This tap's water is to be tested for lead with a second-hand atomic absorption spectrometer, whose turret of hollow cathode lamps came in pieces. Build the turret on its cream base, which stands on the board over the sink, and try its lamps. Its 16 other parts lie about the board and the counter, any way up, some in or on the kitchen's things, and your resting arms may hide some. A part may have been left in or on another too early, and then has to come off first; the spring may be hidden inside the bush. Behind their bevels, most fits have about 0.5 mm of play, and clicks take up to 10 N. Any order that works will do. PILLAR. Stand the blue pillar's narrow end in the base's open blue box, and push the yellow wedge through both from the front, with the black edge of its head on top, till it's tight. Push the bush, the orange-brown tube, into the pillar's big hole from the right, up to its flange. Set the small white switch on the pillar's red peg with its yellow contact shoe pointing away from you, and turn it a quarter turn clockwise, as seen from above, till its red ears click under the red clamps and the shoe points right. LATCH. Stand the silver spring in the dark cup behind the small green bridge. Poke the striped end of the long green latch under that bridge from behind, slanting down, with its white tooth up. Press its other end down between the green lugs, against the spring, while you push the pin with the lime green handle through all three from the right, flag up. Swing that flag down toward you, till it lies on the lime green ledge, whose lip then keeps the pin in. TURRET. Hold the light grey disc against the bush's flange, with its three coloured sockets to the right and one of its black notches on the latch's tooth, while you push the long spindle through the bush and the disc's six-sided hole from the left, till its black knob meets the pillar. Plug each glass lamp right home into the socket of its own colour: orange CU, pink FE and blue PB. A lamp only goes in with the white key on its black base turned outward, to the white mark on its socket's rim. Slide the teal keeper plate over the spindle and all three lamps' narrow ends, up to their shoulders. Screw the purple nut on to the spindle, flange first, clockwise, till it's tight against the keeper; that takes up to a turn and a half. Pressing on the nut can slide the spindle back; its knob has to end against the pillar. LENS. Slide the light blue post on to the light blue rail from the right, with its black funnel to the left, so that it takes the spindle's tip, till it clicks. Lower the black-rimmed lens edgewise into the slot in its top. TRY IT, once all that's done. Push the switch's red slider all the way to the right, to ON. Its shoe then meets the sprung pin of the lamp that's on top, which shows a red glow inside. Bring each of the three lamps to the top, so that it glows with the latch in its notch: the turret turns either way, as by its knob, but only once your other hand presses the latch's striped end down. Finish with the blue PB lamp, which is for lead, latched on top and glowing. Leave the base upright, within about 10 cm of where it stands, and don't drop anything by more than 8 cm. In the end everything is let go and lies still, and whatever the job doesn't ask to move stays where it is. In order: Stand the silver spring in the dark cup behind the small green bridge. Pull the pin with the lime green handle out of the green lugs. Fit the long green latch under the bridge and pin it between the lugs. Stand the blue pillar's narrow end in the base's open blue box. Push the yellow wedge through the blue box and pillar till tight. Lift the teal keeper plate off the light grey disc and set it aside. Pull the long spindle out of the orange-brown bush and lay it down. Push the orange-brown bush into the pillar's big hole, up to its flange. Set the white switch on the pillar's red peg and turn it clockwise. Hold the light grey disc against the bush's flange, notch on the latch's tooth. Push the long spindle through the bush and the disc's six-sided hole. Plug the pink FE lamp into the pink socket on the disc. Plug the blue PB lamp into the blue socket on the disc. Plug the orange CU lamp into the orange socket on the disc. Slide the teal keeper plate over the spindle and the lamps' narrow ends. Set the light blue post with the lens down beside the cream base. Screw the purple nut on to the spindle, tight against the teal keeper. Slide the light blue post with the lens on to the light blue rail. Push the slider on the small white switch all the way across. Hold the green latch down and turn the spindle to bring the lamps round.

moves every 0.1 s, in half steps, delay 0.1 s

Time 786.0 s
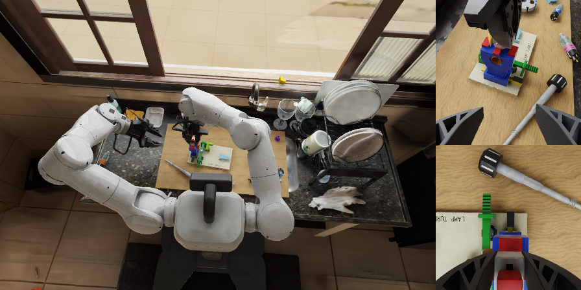C562 R471764393497597474402502517022e528679358 L436749389570572503515489402056e395657322

R498512498
R500514498e492498497
R500514500e492498497
R502508500
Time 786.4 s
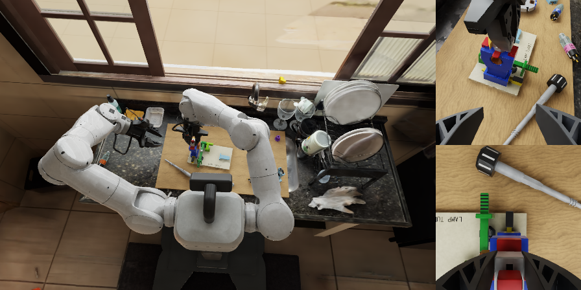C562 R470766393496597474402501518022e528680358 L436749389570572503515489402056e395657322

R502506498
R502506498
R502506498
R502506498
R502506498
R502506498
R502506498
R502506498
R502506498
R502506498
R502506498
R502506498
R500506498500512500490
R500506498500526500490
R500506498500532500490
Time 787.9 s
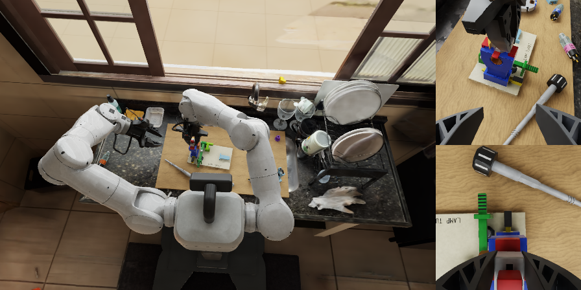C562 R470766393495597475403501524022e528679357 L436749389570572503515489402056e395657322

R498506498500530500490
R498506500500530500490
R498506500500530500490
R500506500500530500490
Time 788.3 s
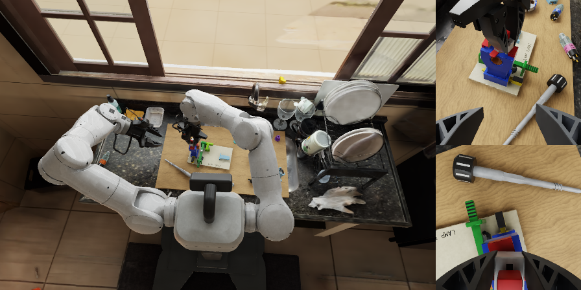C562 R469766394489597477411501545022e530676357 L436749389570572503515489402056e395657322

R500506500500532500490
R498506500500532500490
R498506500500530500490
R500506500500530500490
